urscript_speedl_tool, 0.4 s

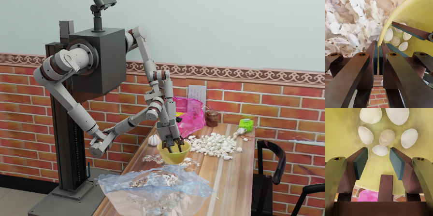R 62 791 1586, 25 89 38, -97 24 9, 37. L 44 766 1629, 6 93 -36, 17 -37 -91, 2. Camera 904, 0 34 94, 100 0 0

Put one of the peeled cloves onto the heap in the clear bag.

speedl(in_tool([-0.002, -0.002, 0.021, 0.02, -0.01, 0.01]), a=5) # right
rq_move(221) # right
speedl(in_tool([0.004, 0.001, -0.002, 0.00, 0.00, 0.00]), a=5) # left
rq_move(255) # left
